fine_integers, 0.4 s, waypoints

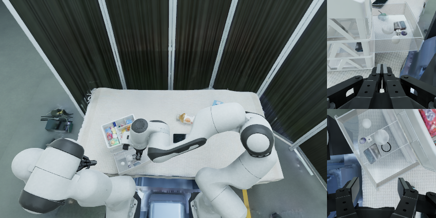R 231 137 235, 4 12 -99, 100 -6 3, 56. L 186 421 156, 31 -76 -58, -92 -38 0, 1. Camera -161 -24 1243, 56 3 -83, 3 -100 -2
23135,13740,23525,-22414,-21069,-1752,5628,18647,42050,15569,20024,-13392,10351,131

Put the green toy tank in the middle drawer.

28020,6108,24401,-15467,-26371,-744,5644,18651,42053,15556,20028,-13384,10348,22
